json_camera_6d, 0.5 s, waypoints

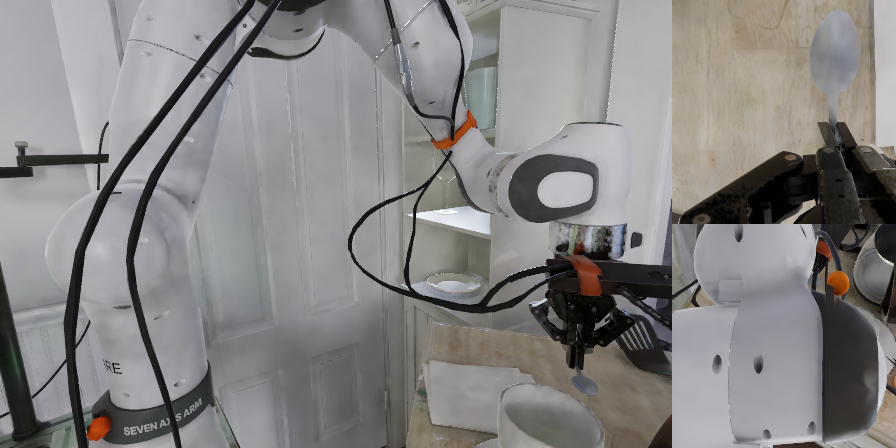R 365 206 512, 6 98 18, -93 -2 37, 6. Camera 390, -4 -98 -21
{"arm": {"position": [0.365, 0.206, 0.512], "rotation": [-0.371, 0.192, -0.909, -0.927, -0.017, 0.375], "gripper": 0.006}}

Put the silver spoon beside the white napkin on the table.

{"arm": {"position": [0.406, 0.248, 0.518], "rotation": [-0.256, 0.208, -0.944, -0.966, -0.011, 0.260], "gripper": 0.002}}
